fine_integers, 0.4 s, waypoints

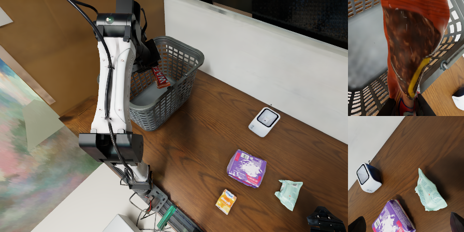R 244 -243 210, 86 1 -51, -35 -71 -61, 75. L 290 426 376, 57 16 -81, 72 -58 39, 18. Camera -30 69 755, 44 36 -83, 63 -78 0
24447,-24329,21024,-22530,9231,-12870,7452,28970,42604,37584,25148,13639,9099,1846

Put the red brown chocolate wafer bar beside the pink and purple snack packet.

24460,-24335,21001,-22532,9230,-12872,7481,31408,28510,31070,24125,9849,7195,1622
